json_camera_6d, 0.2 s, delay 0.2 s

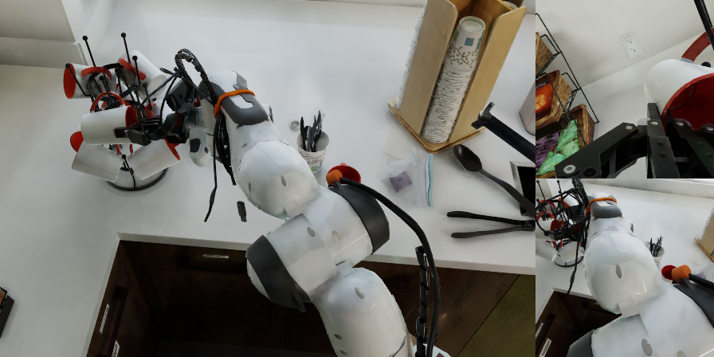R -331 -104 1257, -98 7 16, 12 -44 89, 5. Camera 1245, 0 -60 -80
{"arm": {"position": [-0.331, -0.104, 1.257], "rotation": [-0.130, -0.897, -0.422, 0.119, -0.437, 0.892], "gripper": 0.005}}

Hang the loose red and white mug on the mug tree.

{"arm": {"position": [-0.330, -0.093, 1.268], "rotation": [-0.143, -0.853, -0.503, 0.137, -0.520, 0.843], "gripper": 0.000}}
